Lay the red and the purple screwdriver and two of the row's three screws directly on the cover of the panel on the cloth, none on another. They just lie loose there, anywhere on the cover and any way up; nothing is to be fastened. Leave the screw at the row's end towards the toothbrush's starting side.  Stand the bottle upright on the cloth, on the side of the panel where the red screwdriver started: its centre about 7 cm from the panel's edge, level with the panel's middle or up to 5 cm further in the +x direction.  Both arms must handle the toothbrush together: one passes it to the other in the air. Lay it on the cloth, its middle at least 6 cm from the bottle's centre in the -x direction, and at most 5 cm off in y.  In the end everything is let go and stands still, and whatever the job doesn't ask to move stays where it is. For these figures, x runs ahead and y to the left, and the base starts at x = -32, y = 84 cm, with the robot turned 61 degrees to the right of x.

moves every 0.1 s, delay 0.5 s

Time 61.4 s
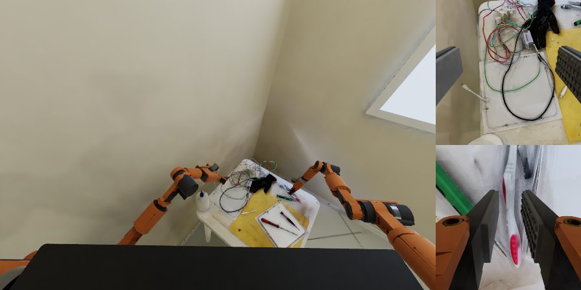C544 R622734379495600508582500557019e614621303 L504667372551571549569500428073e420643276 E500545

R497505499499501500500e499497504
R498503500
R500502501
R500504500
R500504500
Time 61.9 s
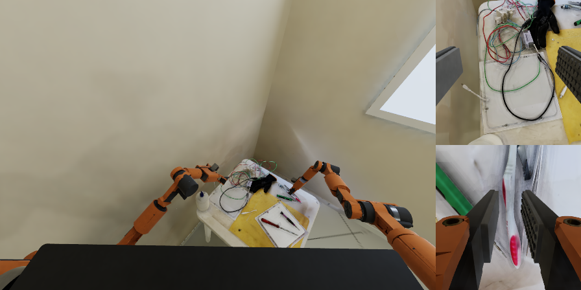C544 R622735379495600508582500557019e613620303 L504667372551571549569500428073e420643276 E500545

R499502500
R499503500
R500505500
R500505500
R499504501
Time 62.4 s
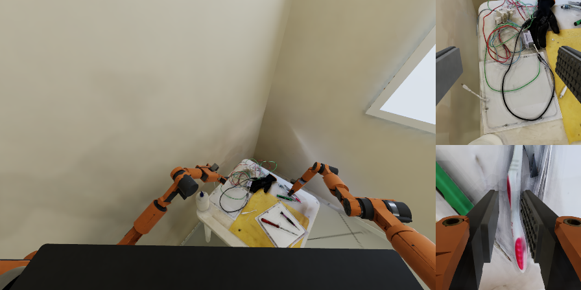C544 R622737378495600506583500556019e612619305 L504667372551571549569500428073e420643276 E500545

R499504501
R499502501
R500500500
R500500500
hold
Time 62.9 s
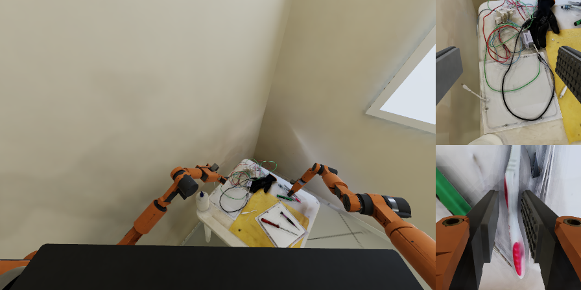C544 R622739378495600507583500556019e612616308 L504667372551571549569500428073e420643276 E500545

hold
hold
hold
R500500500500498500496
R500500500500496500500
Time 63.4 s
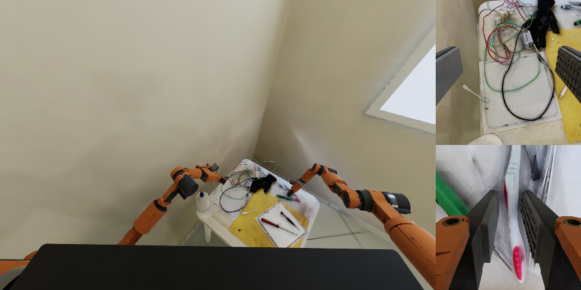C544 R621740379495600507583500556019e612614309 L504667372551571549569500428073e420643276 E500545

R500500501500498500481
R500500501500499500484
R500500501500499500491
R500500500500500500491
R500500500500500500491
R497489497500498500491
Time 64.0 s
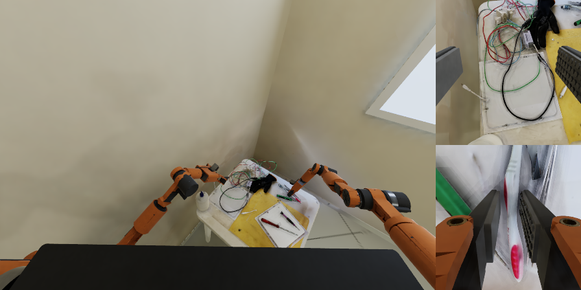C544 R622740378495600507581500558013e612613310 L504667372551571549569500428073e420643276 E500545

R494476494500496500491
R490475481500493499491e504542454
R484475479501491499491
R481477478500491500491
R481478479500491500491
